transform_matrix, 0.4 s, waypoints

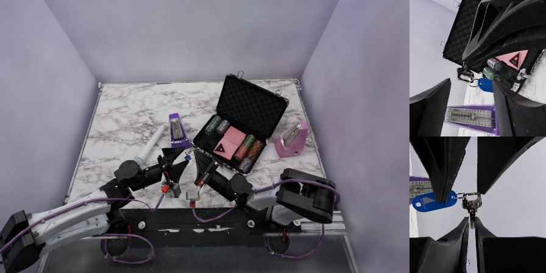R 205 -10 224, 57 80 22, -20 -12 97, 7. L 195 31 223, 37 -93 -3, -48 -17 -86, 54. Camera -124 -47 905, 50 1 -86, -2 -100 -2
right matrix: -0.800 -0.201 0.566 0.205 0.593 -0.120 0.796 -0.010 -0.092 0.972 0.215 0.224; gripper: 0.007
left matrix: -0.793 -0.480 0.375 0.195 -0.337 -0.166 -0.927 0.031 0.507 -0.861 -0.030 0.223; gripper: 0.054

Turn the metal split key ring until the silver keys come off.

right matrix: -0.800 -0.201 0.566 0.205 0.593 -0.119 0.796 -0.009 -0.093 0.972 0.214 0.223; gripper: 0.000
left matrix: -0.791 -0.472 0.390 0.197 -0.343 -0.186 -0.921 0.032 0.507 -0.862 -0.015 0.220
